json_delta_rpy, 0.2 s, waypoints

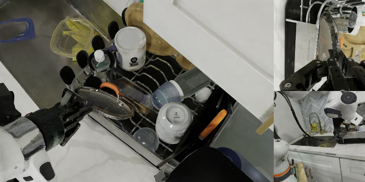R 604 -35 181, 51 60 -61, 34 52 79, 13. Camera 692 -313 780, 3 46 -89, 100 -7 0

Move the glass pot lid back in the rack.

{"arm": {"position": {"x": -9.3, "y": 8.3, "z": -4.0}, "rotation": {"roll": 0.5, "pitch": -1.3, "yaw": 1.0}, "grip": 0.00}}
